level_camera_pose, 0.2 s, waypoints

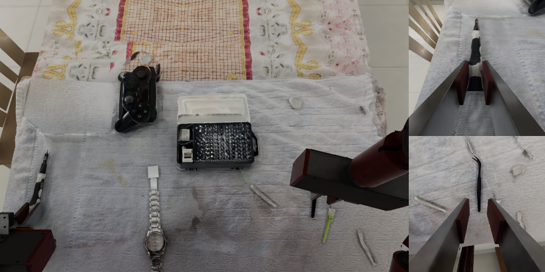R 219 565 111, -1 100 0, 97 1 -26, 24. L -352 603 87, 1 66 75, 100 0 -1, 17. Camera 624, -1 92 38, 100 1 0
R555641278499600500597501474024 L412651272501566575600500499017

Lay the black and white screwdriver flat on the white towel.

R555643278499600500596501474024 L412651272501566575600500499000
